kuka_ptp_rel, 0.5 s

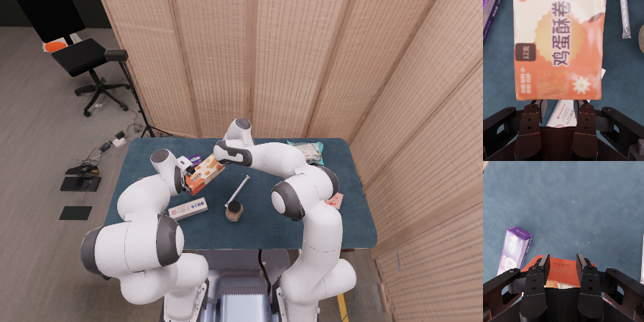R joints 15 28 17 -104 10 144 15, 587 142 167, 8 33 -94, -59 -74 -30, 33. L joints 3 -16 7 -158 -9 147 11, 400 304 165, 11 -10 -99, -62 -78 1, 34. Camera -160 18 1243, 57 1 -82, 6 -100 2

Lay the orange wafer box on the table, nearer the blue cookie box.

R: PTP_REL {A1 -11.78, A2 -6.06, A3 0.45, A4 -9.09, A5 6.30, A6 0.43, A7 -14.03}
R: GRIP(33.9)
L: PTP_REL {A1 -6.98, A2 4.44, A3 -11.14, A4 3.36, A5 -1.64, A6 2.41, A7 -15.02}
